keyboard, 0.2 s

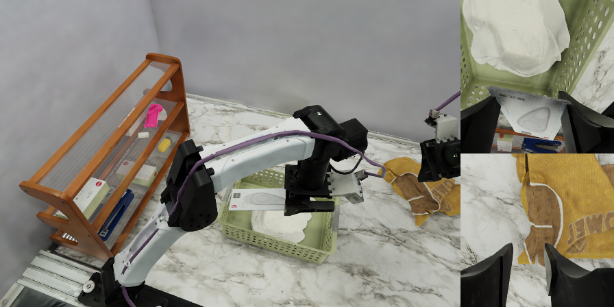R 531 627 481, -11 85 52, 97 -2 24, 35. L 146 600 383, 10 99 4, -11 5 -99, 62. Camera 753, 0 75 66, 100 0 0

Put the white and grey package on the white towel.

R> d1 L> w1 x5
